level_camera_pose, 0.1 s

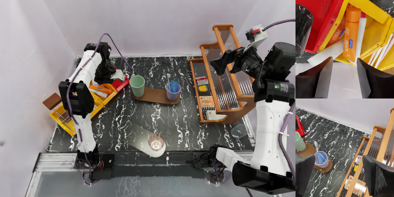R 289 441 448, -43 18 89, 90 0 43, 89. L -283 705 544, -6 100 5, -12 5 -99, 40. Camera 849, -2 86 51, 100 2 0
R572610362457518589590500543089 L429676386494600505488505401040

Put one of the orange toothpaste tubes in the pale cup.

R572610362457518589590500543090 L427681385491600501485499401041
